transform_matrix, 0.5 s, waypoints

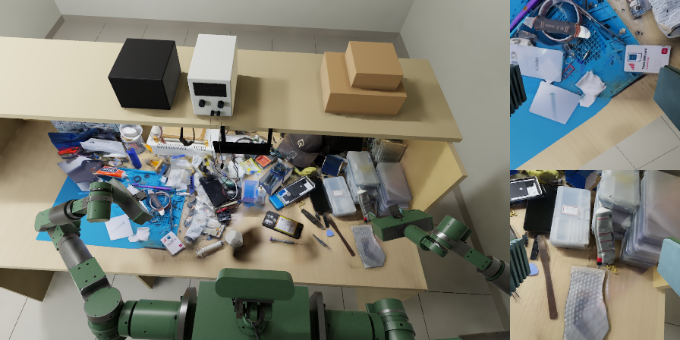R 372 -438 265, 70 5 -72, 24 -96 16, 86. L 356 404 229, 27 -3 -96, -65 -75 -15, 86. Camera -108 11 1195, 56 0 -83, 4 -100 3
right matrix: 0.677 0.235 0.697 0.372 0.282 -0.958 0.049 -0.438 0.679 0.164 -0.715 0.265; gripper: 0.086
left matrix: 0.714 -0.648 0.267 0.356 -0.665 -0.746 -0.034 0.404 0.222 -0.153 -0.963 0.229; gripper: 0.086

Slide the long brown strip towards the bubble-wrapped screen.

right matrix: 0.765 0.462 0.449 0.399 0.402 -0.887 0.227 -0.345 0.503 0.007 -0.864 0.115
left matrix: 0.714 -0.648 0.267 0.358 -0.665 -0.746 -0.034 0.402 0.221 -0.153 -0.963 0.229
